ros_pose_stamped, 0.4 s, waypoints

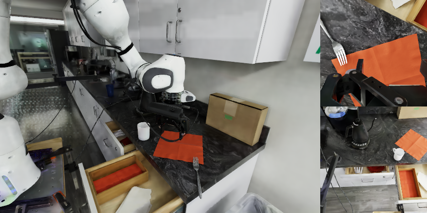R 559 -119 135, 4 1 -100, -45 89 0, 87. Camera 194 -592 511, 50 78 -37, 85 -53 2
pose: {position: {x: 0.5588, y: -0.1190, z: 0.1348}, orientation: {x: -0.230, y: 0.973, z: 0.003, w: 0.020}}
gripper: {position: 0.0873}

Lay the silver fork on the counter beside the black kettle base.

pose: {position: {x: 0.5900, y: -0.2840, z: 0.1131}, orientation: {x: -0.419, y: 0.905, z: 0.031, w: 0.064}}
gripper: {position: 0.0878}
